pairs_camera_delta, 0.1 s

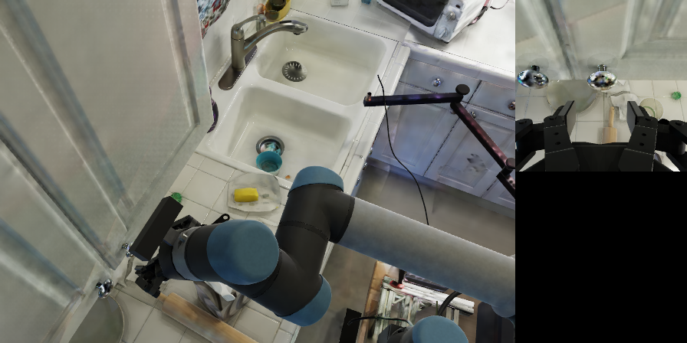R -178 143 763, -58 17 80, 42 -77 48, 48. Camera 1263, 0 -53 -85

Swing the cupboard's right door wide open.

position x=-35 y=-4 z=+25 rotation rx=+0.0 ry=+0.0 rz=+0.1 grip=+1
